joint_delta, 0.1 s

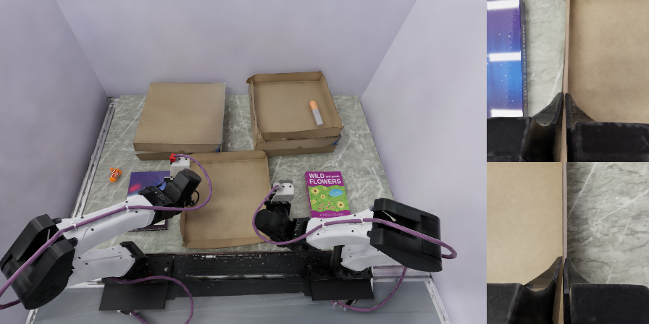R joints 69 80 20 12 56 46, 208 -114 45, 91 5 -42, 4 -100 -3, 2. L joints -42 69 30 -19 -31 -34, 236 187 58, 69 7 -72, 4 -100 -6, 2. Camera -122 7 858, 51 -3 -86, -2 -100 2

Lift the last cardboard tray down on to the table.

R493497495511496492498 L497484502481503496498
